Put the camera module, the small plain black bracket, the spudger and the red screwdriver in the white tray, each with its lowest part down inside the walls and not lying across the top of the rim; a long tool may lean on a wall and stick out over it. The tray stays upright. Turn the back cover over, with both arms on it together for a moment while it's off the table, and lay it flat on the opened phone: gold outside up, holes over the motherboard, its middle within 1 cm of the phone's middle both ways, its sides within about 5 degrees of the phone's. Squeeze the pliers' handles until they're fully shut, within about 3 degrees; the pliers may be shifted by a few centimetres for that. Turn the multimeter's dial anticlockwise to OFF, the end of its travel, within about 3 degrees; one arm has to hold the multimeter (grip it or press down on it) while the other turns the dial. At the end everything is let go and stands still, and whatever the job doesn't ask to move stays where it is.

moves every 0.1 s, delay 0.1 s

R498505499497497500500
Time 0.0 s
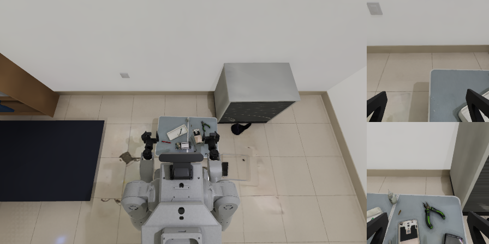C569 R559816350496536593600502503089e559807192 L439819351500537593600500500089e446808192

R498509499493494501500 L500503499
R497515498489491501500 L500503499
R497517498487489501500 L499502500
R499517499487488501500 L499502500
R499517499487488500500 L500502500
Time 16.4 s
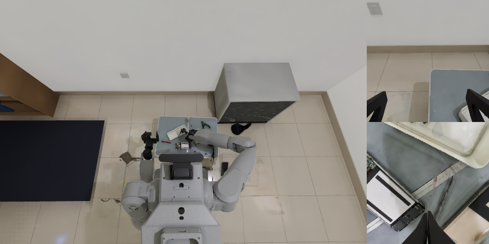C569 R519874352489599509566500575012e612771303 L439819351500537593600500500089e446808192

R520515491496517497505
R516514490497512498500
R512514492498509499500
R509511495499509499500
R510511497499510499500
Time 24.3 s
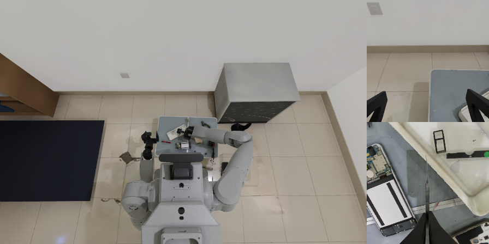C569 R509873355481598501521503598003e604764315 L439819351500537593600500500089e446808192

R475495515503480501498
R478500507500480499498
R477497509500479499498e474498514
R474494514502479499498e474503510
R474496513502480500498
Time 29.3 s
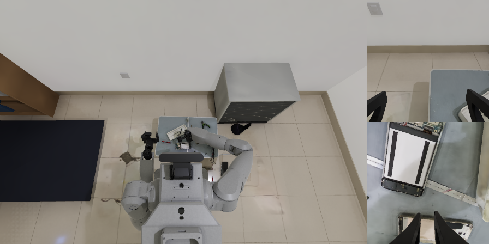C569 R519870346501600500465500594015e609778299 L439819351500537593600500500089e446808192

R526504483500503498500e520503478
R527506480500503497500
R528504478500503497500
R532501479501504498500
R527502486501503498500
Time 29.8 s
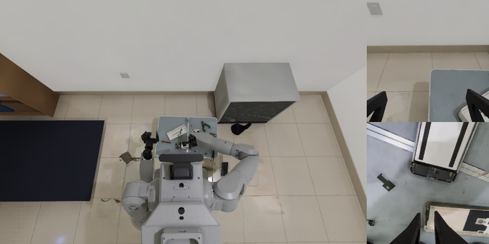C569 R531871336504600500469501595015e618777290 L439819351500537593600500500089e446808192

R528504484501503497505
R529502483502504497505e519499475
R531502478501504498500e521498470
R526505479499503498500
R527506479499503497500
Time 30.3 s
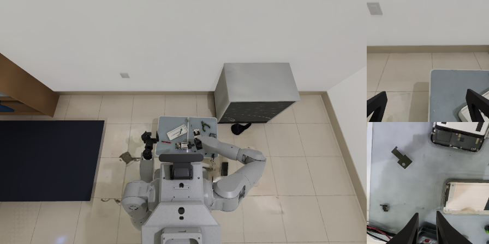C569 R545872329508600502474500596020e628775280 L439819351500537593600500500089e446808192

R528503480501503497500
R532502478502504497500
R527501484501503498500e515496475
R522509486500502498500e509502477
R516516487500502499500
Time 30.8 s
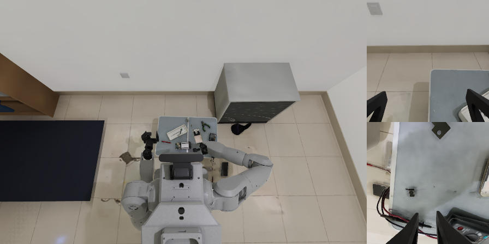C569 R557873323513599503479499598020e634773272 L439819351500537593600500500089e446808192

R514519483
R511513487
R509512494
R505511499
R502511502e495510492
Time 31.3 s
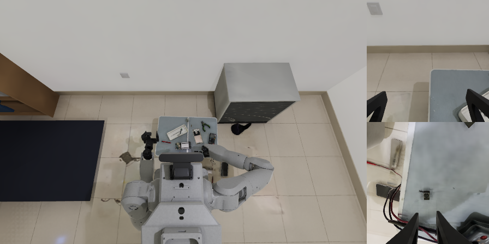C569 R561880317513599502479501598020e635775266 L439819351500537593600500500089e446808192

R499510501e494512491
R498511496
R499512491
R500510495499500499500
R500507499
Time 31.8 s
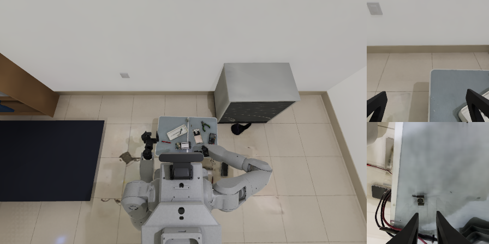C569 R561884318513599502480500598020e633778264 L439819351500537593600500500089e446808192

R499504500e497506495
Re498504494
R500502498
R500502497
R500501498
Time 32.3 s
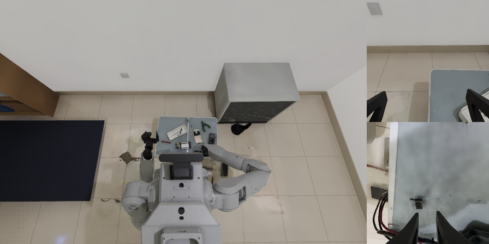C569 R560884318513599503480500598020e632779264 L439819351500537593600500500089e446808192

hold
hold
hold
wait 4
R499501498500499504500
R497502496499498508500
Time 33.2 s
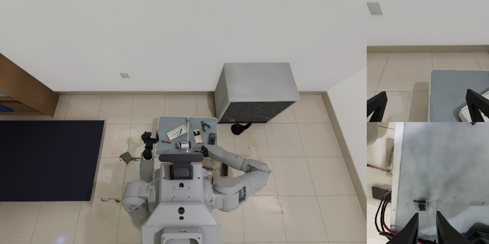C569 R559885318511599502479500598020e633779263 L439819351500537593600500500089e446808192

R498504494498498509500
R502505493498498508500
R502504496499498506500
R503505498
R503505500
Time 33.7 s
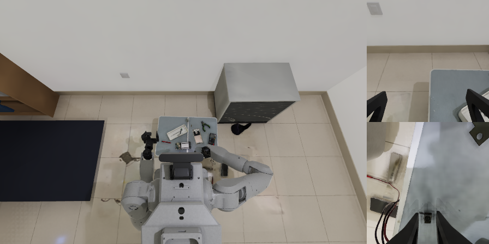C569 R558887315499600499475500597020e634778260 L439819351500537593600500500089e446808192

R501505501
R500504501e497505496
R499504501
R498505499
R500505499
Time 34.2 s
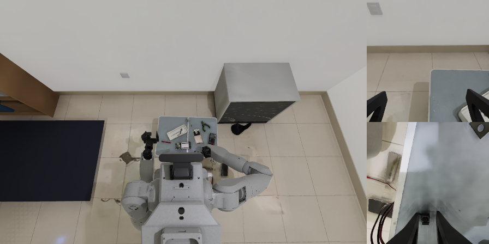C569 R558888316499600500476500597020e634779259 L439819351500537593600500500089e446808192

R500505499
R500500500
hold
hold
hold
hold
R500499500
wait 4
R501500500500500500486
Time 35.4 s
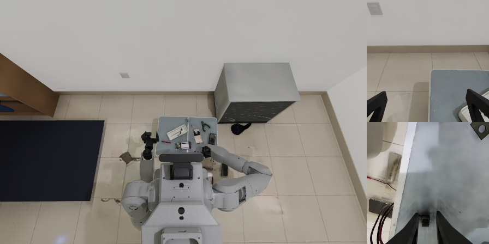C569 R558889316499600500476500597020e633780259 L439819351500537593600500500089e446808192

R500500500500500500486
R499500502501500500494
R500499502
R500500502
hold
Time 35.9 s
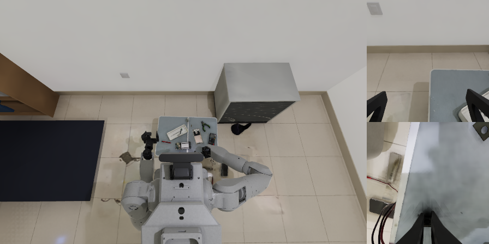C569 R558889316499600500476499597008e634779259 L439819351500537593600500500089e446808192

hold
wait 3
R500489500
R500479500
R498466502
R497459505
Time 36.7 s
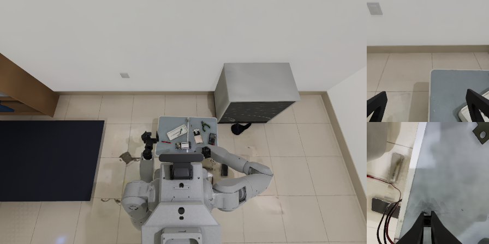C569 R558883314499600498476501597008e634778260 L439819351500537593600500500089e446808192

R485467515501499500500
R475480522501498500500
R466489523501497501500
R474493514e484515510
R475496513500498500500e483516509
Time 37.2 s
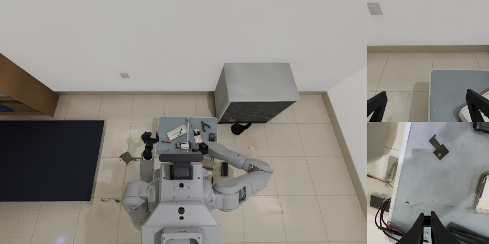C569 R547872323498600501472499596008e632779265 L439819351500537593600500500089e446808192

R474501512499498500500
R466501515499497500500
R471497516
R472495518501498501500
R472497519500498500500
